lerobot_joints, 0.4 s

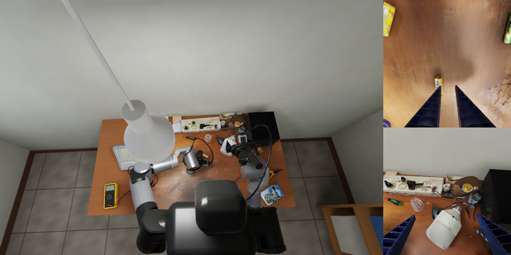R joints -11 -7 -6 -139 -14 86 -92, 442 -215 235, 82 13 -56, 15 -99 -1, 103. L joints -64 35 -72 -95 61 80 106, 326 71 41, 0 -2 -100, -100 2 0, 26. Camera 61 51 1336, 40 0 -92, -4 -100 -2
{"right_j1.pos": -10.6, "right_j2.pos": -7.1, "right_j3.pos": -5.8, "right_j4.pos": -138.7, "right_j5.pos": -13.6, "right_j6.pos": 86.1, "right_j7.pos": -92.0, "right_grip.pos": 100, "left_j1.pos": -64.3, "left_j2.pos": 35.3, "left_j3.pos": -72.1, "left_j4.pos": -94.8, "left_j5.pos": 61.0, "left_j6.pos": 80.5, "left_j7.pos": 106.3, "left_grip.pos": 25}

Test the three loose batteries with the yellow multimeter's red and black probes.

{"right_j1.pos": -10.6, "right_j2.pos": -7.1, "right_j3.pos": -5.8, "right_j4.pos": -138.7, "right_j5.pos": -13.6, "right_j6.pos": 86.1, "right_j7.pos": -92.0, "right_grip.pos": 100, "left_j1.pos": -62.8, "left_j2.pos": 33.2, "left_j3.pos": -72.9, "left_j4.pos": -104.3, "left_j5.pos": 57.9, "left_j6.pos": 82.5, "left_j7.pos": 96.3, "left_grip.pos": 26}
